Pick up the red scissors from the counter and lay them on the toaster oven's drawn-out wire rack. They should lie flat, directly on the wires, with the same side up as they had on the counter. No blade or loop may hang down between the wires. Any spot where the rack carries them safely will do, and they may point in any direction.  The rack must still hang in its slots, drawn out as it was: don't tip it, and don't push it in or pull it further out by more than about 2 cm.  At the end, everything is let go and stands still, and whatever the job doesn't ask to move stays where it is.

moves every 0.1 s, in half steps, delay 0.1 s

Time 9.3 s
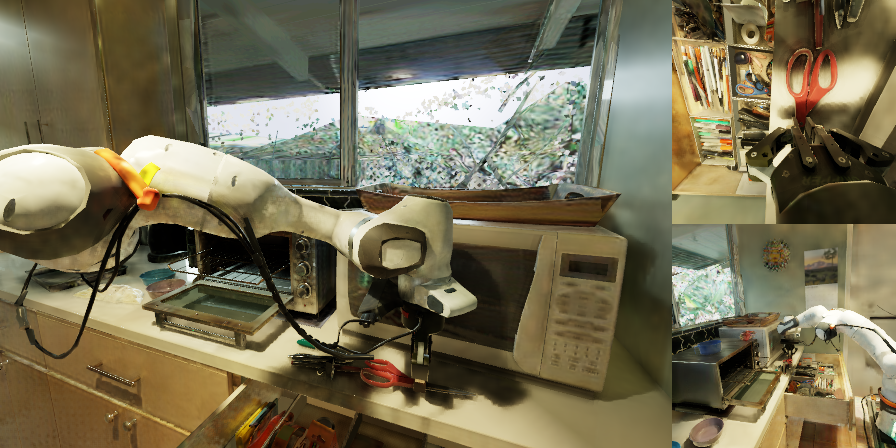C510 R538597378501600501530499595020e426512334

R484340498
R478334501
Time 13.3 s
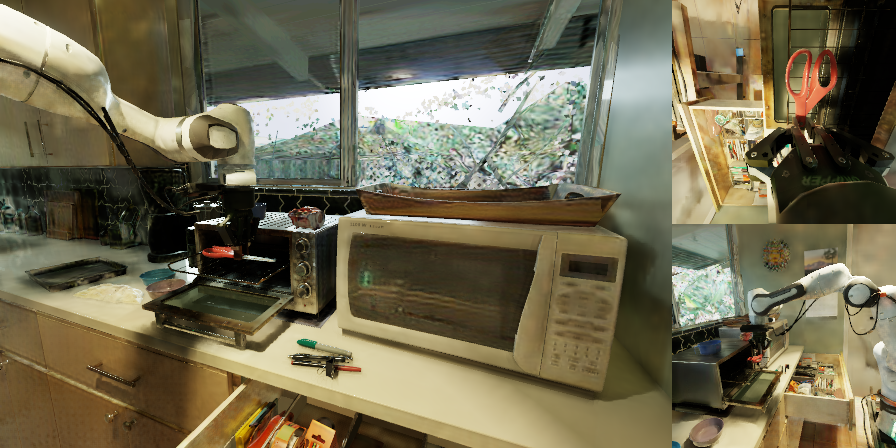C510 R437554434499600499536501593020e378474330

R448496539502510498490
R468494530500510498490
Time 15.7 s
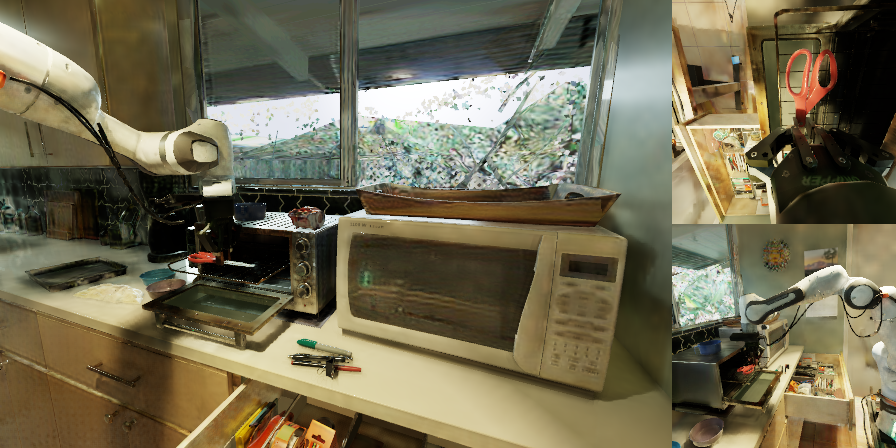C510 R424560443501600500540500591020e375476334

hold
R497498495
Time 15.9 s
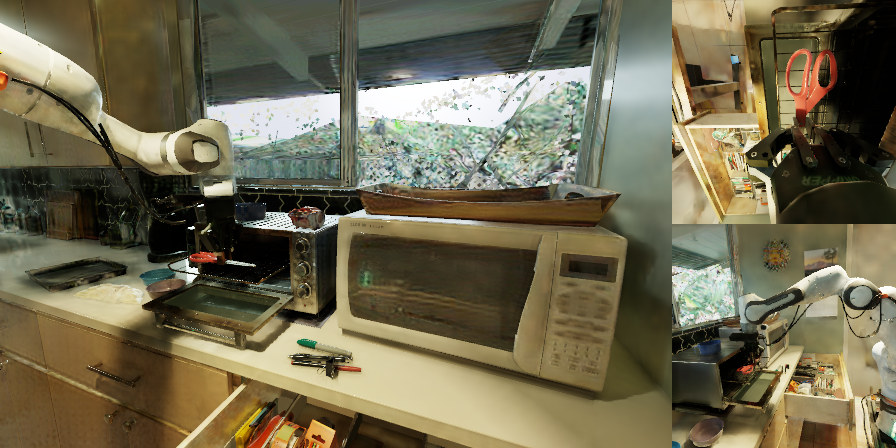C510 R425560443501600500540499591020e375476334

R497498495
R497498495
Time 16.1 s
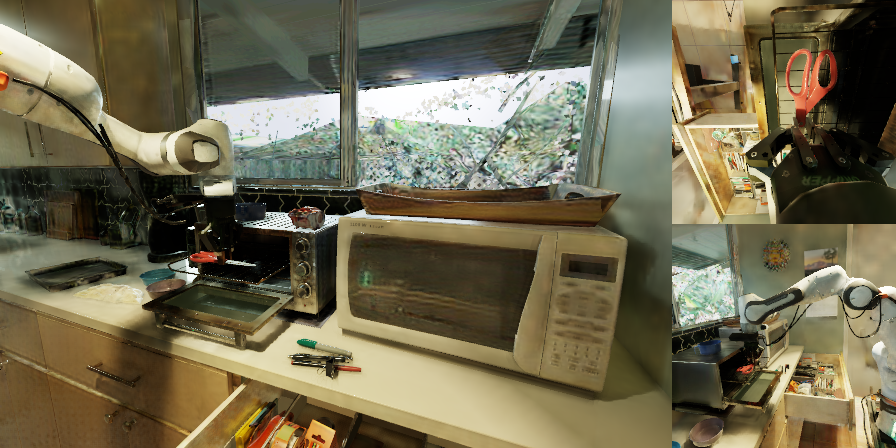C510 R425560443501600500540500591020e375476334

R497498495
R496500497
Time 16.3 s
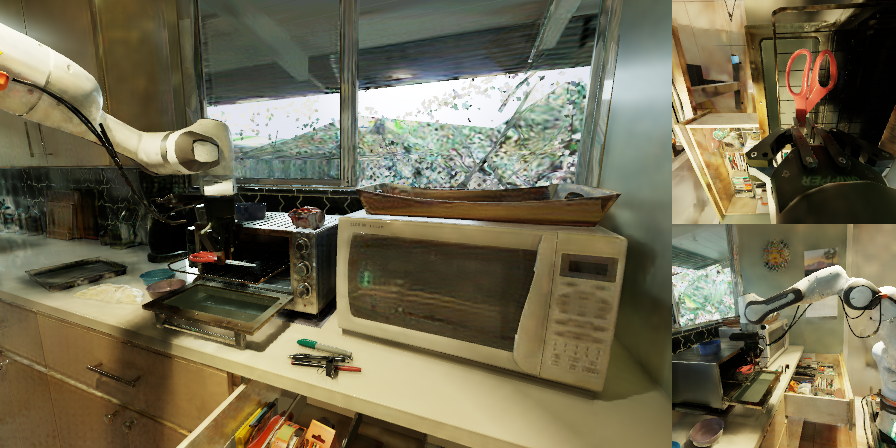C510 R424560443501600499541500591020e375476334

hold
hold
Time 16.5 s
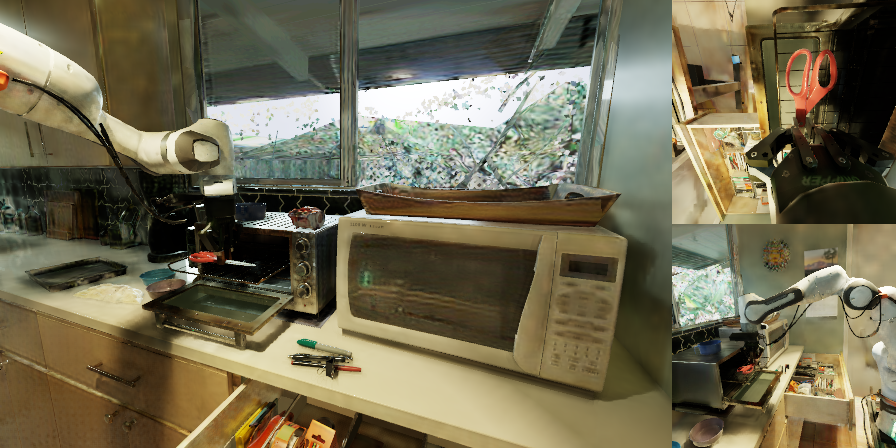C510 R424560443500600499541500591020e375476334

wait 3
R500508498
R500514498
R501520496
R501526496
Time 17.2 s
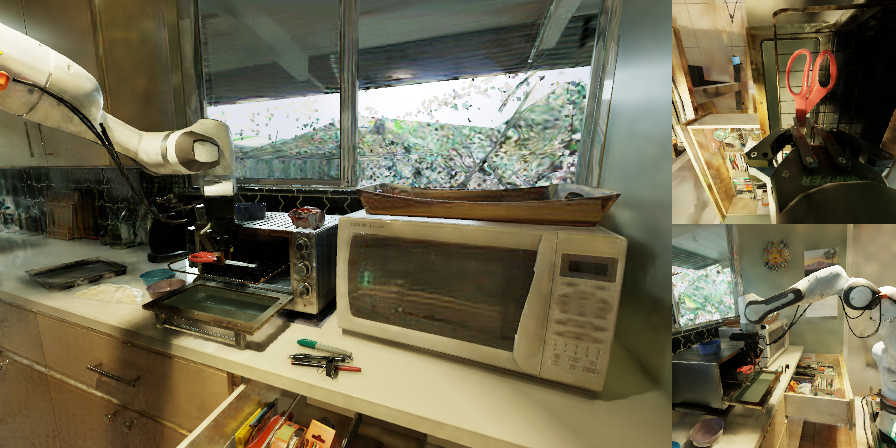C510 R424560443500600499541501591020e375476335

R501524496
R500524498
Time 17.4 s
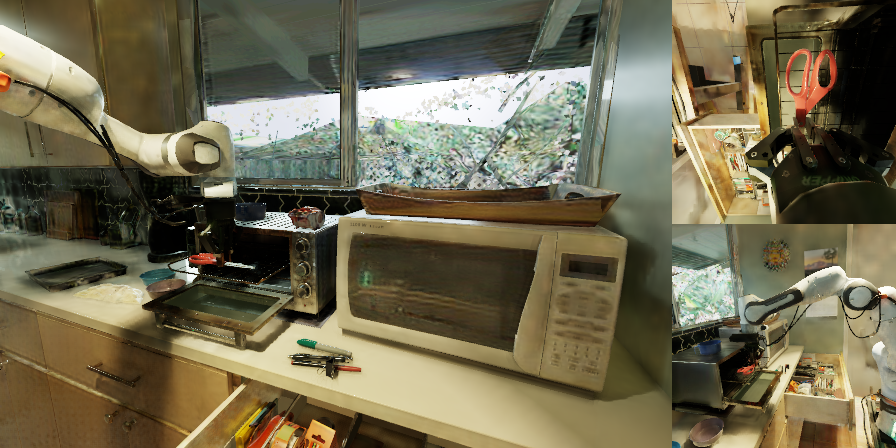C510 R424562442500600498541502591020e375476335

R502524500
R502522502
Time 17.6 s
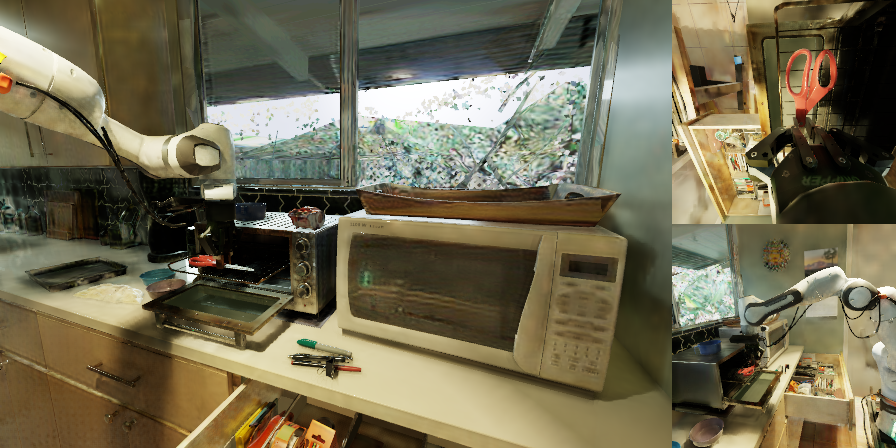C510 R424563442500600497541503591020e375477335

R501518504
R501514504
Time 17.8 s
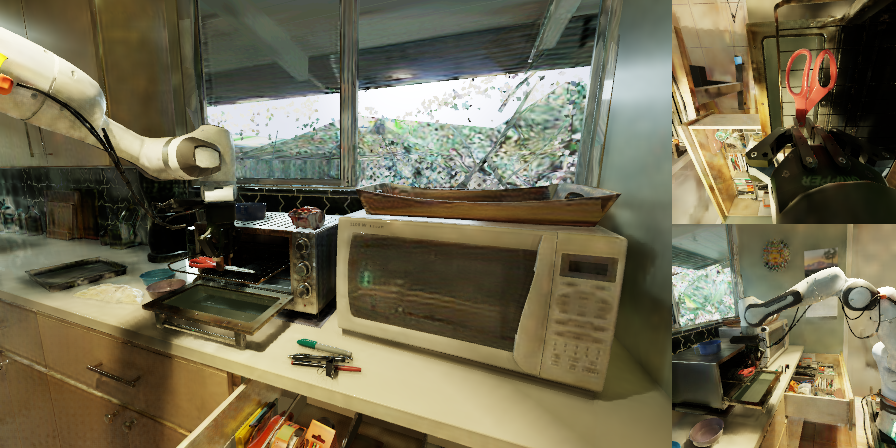C510 R424564442500600497541503591020e375477335

R501510504
R501508504
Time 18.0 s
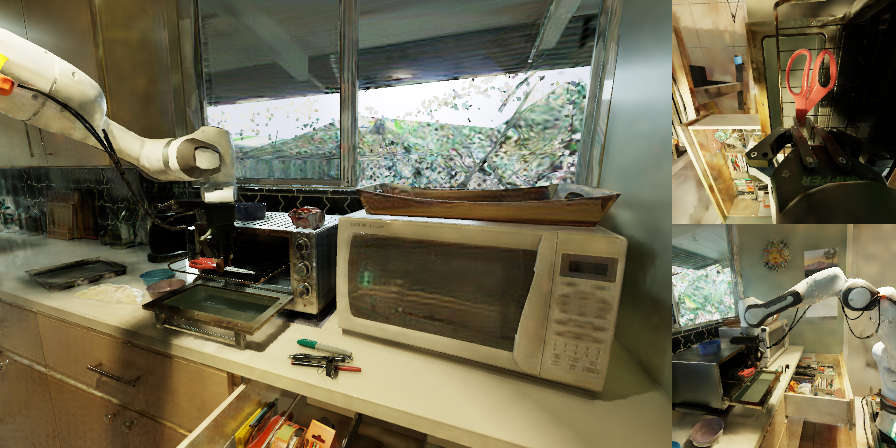C510 R424564442500600498541502591020e375477335

R500506502
R498504500
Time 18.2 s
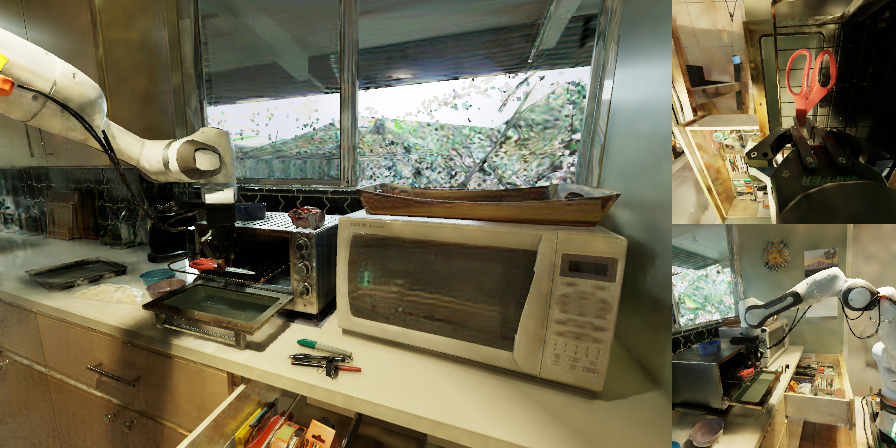C510 R425565442500600499541501591020e375477335

hold
R496498497
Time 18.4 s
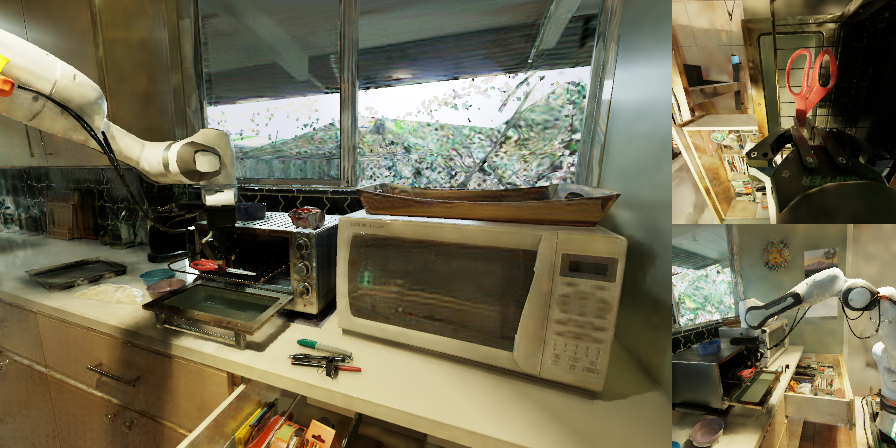C510 R425565443500600499541500591020e375477335

R497498495
R497498495
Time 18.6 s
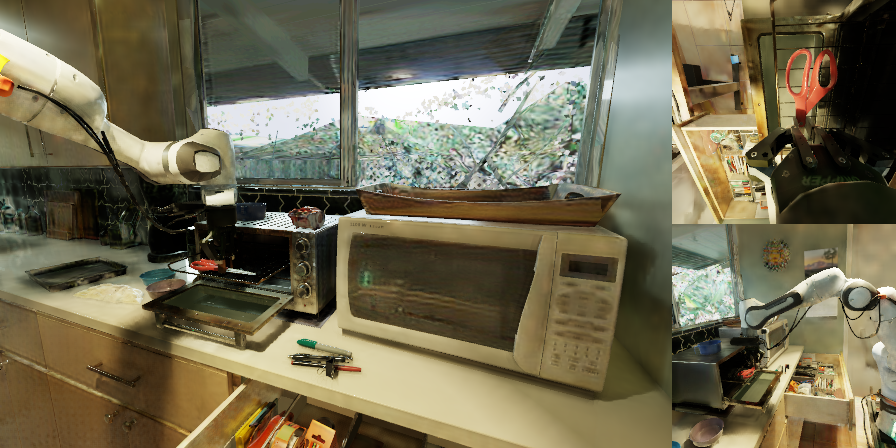C510 R425565443500600499540500591020e375477335

R497498495
R498498498
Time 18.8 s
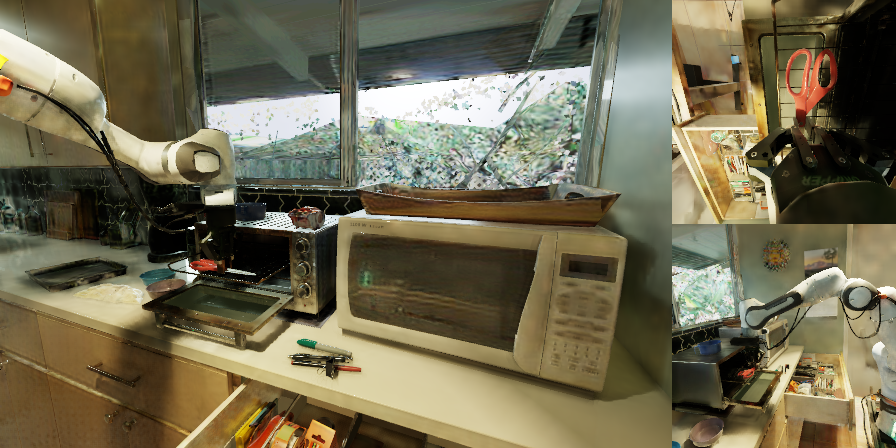C510 R424566442500600499540501592020e375476335

hold
hold
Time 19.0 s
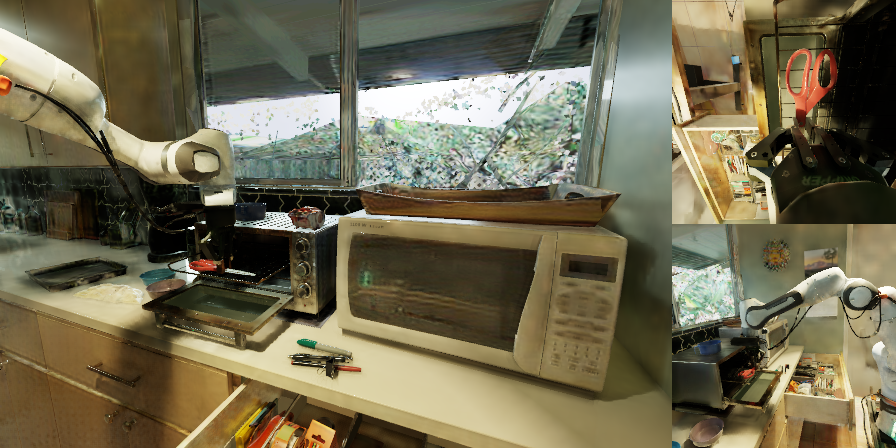C510 R424565442500600499540501592020e375476335

hold
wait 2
R502498500500500500522
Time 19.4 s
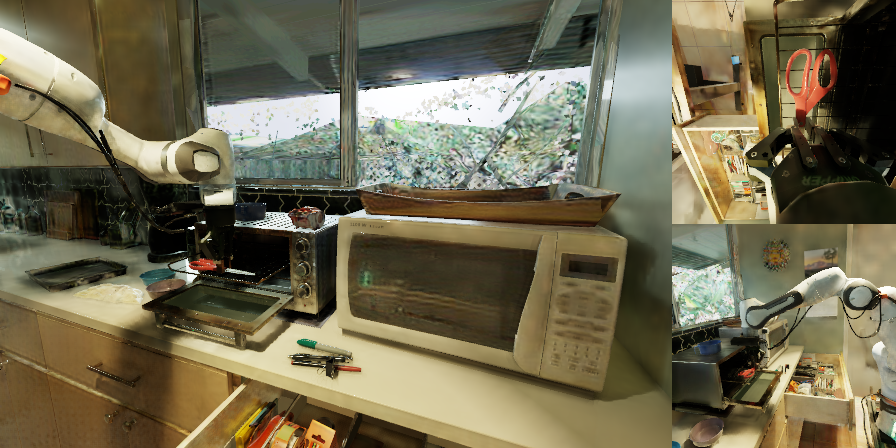C510 R424565442500600500540500592020e375476335

R502498500500500500522
R502500500500500500522
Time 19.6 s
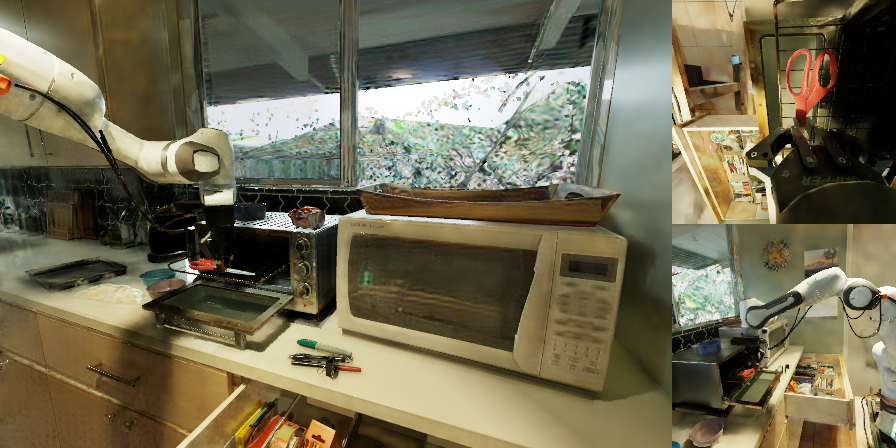C510 R424565442500600500540500592028e375476334

R502500500500500500514
hold
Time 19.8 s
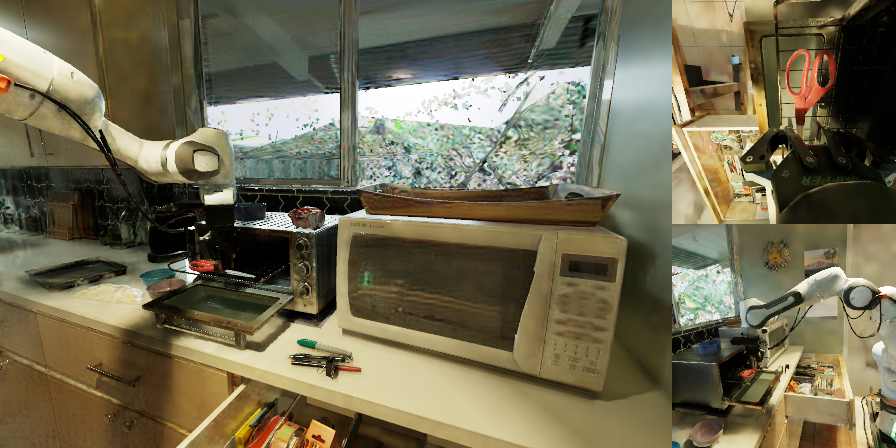C510 R424565442500600500540500592042e375476334

hold
hold
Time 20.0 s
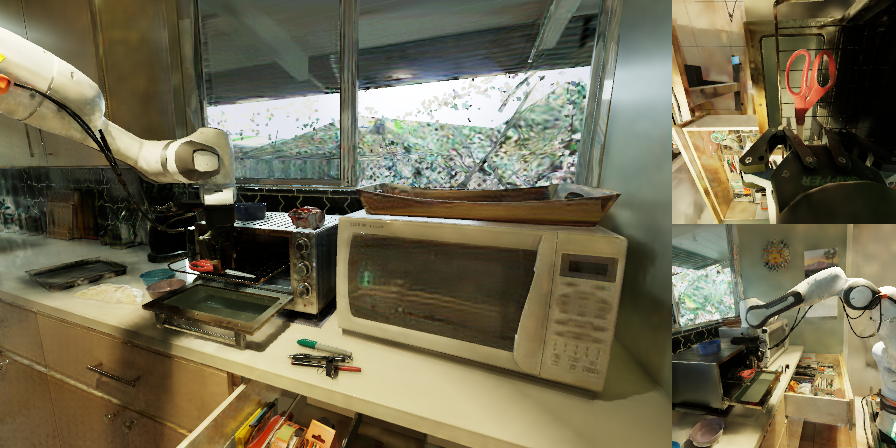C510 R424564442500600500540500592042e375476334

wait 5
R500474500
R500446500
R496404487498500500528
R490372470498500500528
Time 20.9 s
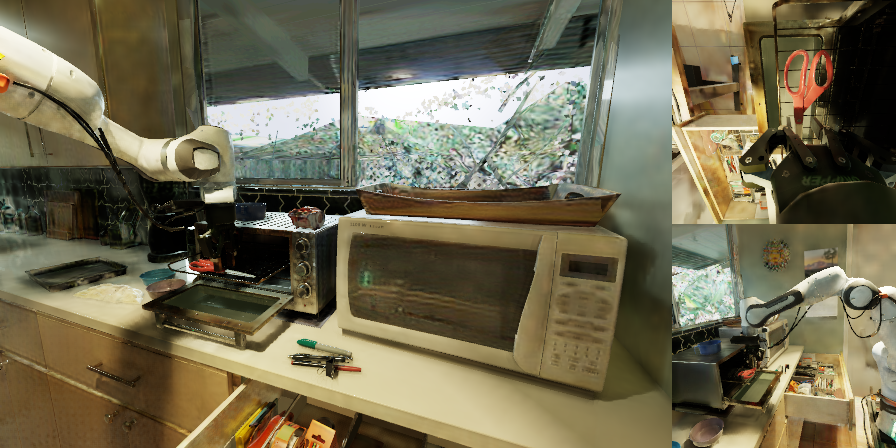C510 R424559442499600501540499592051e375475333

R484362453496502499540
R484368439496502497532
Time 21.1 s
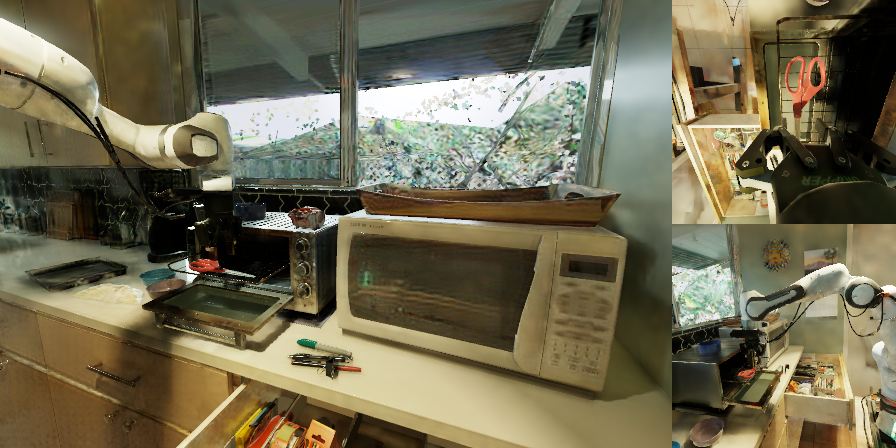C510 R423551441499600502539499592065e375473330

R487410450494502497523
R491452464495504495514
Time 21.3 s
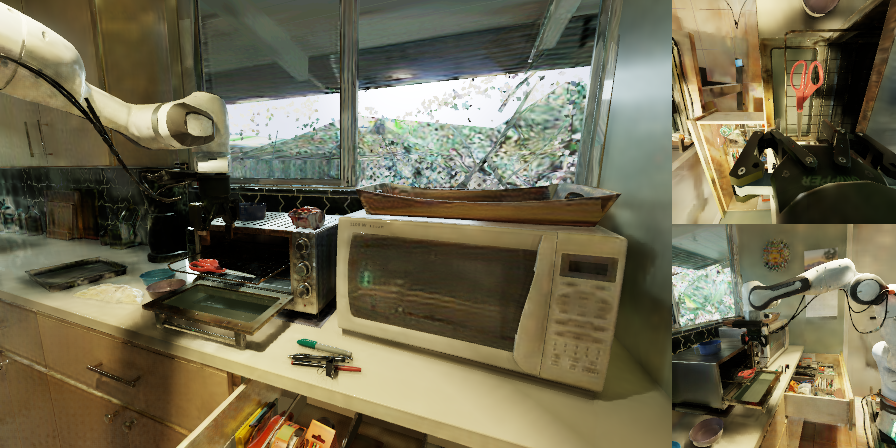C510 R422542437498600502539498592084e375471326

R493484479493504495500
R496504487493506495500
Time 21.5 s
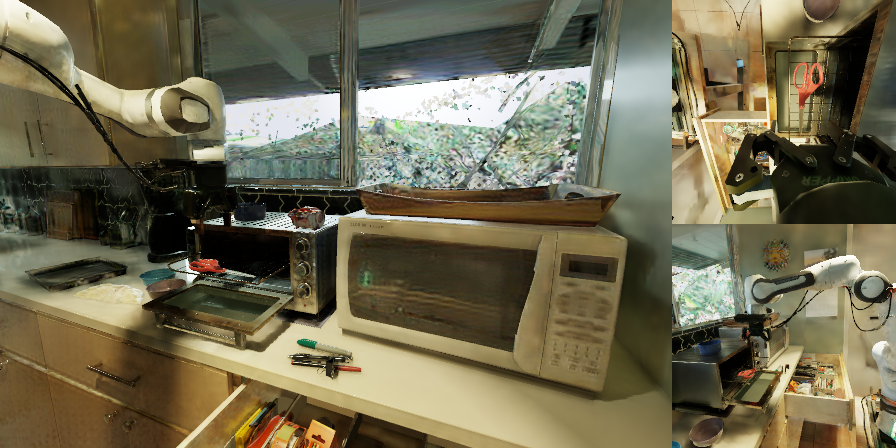C510 R422539436498600503538498592088e375470324

R496508487493506495500
R497504490493506495500
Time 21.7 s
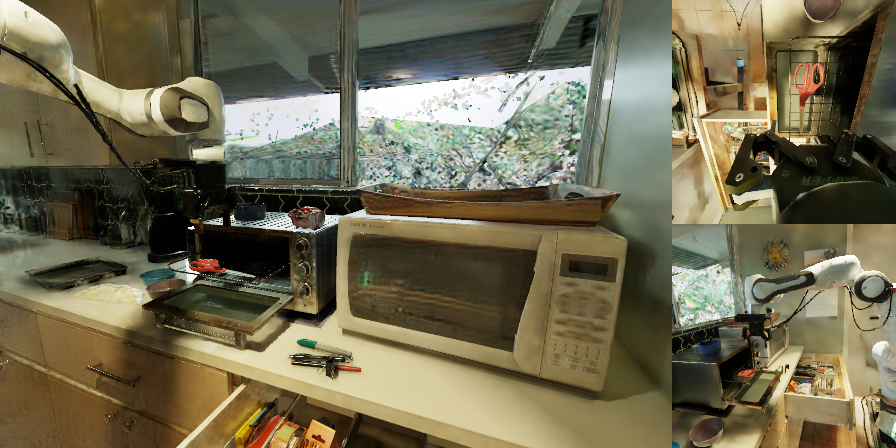C510 R422540436499600502539499592088e374470324

R499502492495504495500
R501498494
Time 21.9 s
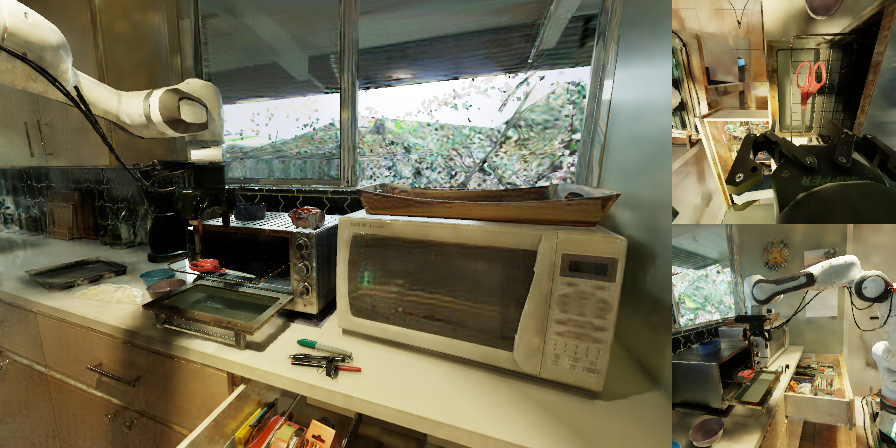C510 R421540435500600500540500592088e374470324

R503498496
R504498499
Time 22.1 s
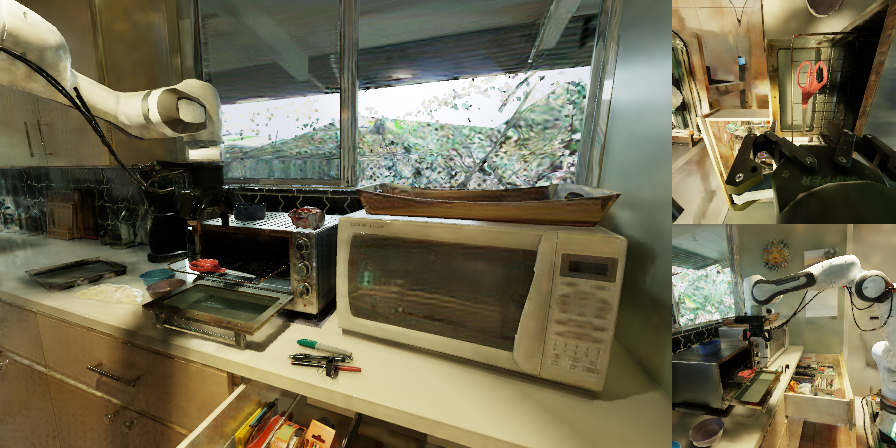C510 R421540435501600500540500592088e374470324

R502498498
hold
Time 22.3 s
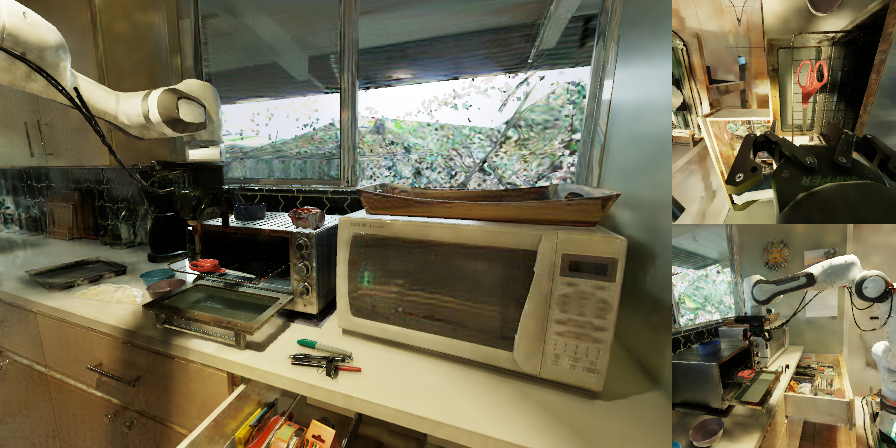C510 R422540435501600500541500591088e374470324

hold
hold
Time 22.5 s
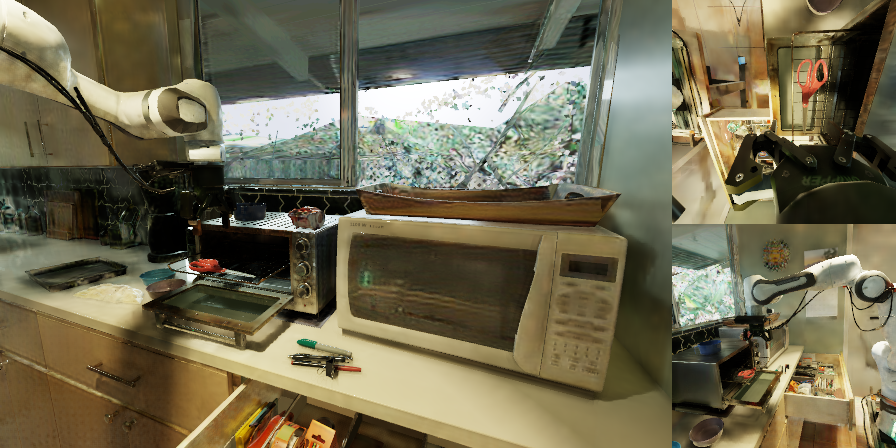C510 R422540435501600500541500591088e374470324

hold
hold
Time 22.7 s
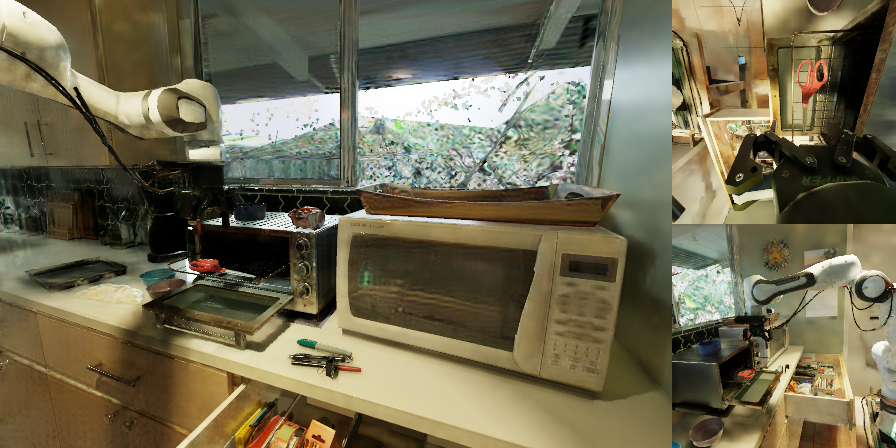C510 R421540435501600500540500591088e374470324

hold
hold
